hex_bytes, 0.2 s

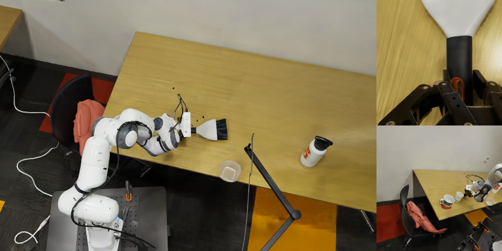R -13 1891 928, 43 85 31, 2 34 -94, 36. Camera 1928, 0 89 45, 100 0 0

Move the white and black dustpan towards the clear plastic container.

8047FE7FA8087F0803684
